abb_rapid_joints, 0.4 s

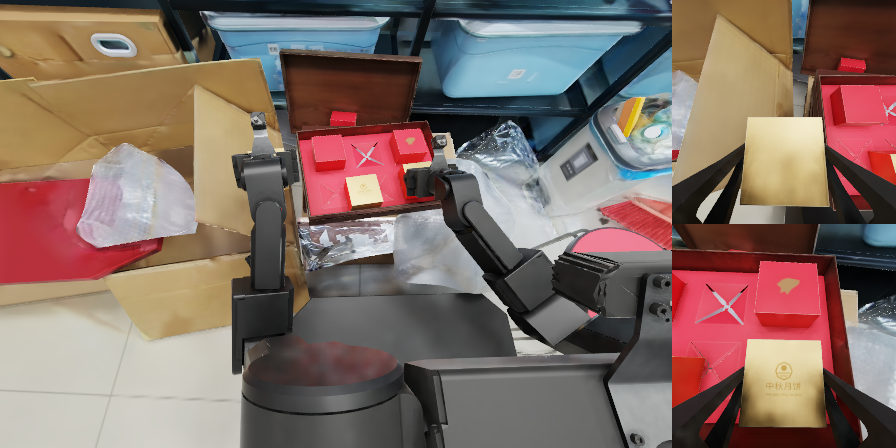R joints -17 6 36 -94 -13 -29 63, 470 -47 433, 63 16 -76, 16 -98 -7, 80. L joints 11 -18 3 112 9 9 -83, 436 330 539, 64 17 -75, 17 -98 -7, 80. Camera 69 194 1091, 38 -2 -93, -2 -100 2
T_ROB_R: MoveAbsJ [-17.4,6.5,36.3,-94.0,-12.5,-29.2,63.4], vmax, fine, tool0;
T_ROB_R: g_MoveTo 79.6;
T_ROB_L: MoveAbsJ [11.2,-18.2,2.8,112.4,9.4,9.4,-83.5], vmax, fine, tool0;
T_ROB_L: g_MoveTo 79.7;

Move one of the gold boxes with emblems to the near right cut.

T_ROB_R: MoveAbsJ [-17.2,6.5,36.3,-94.0,-12.5,-29.2,63.4], vmax, fine, tool0;
T_ROB_R: g_MoveTo 93.5;
T_ROB_L: g_MoveTo 77.6;
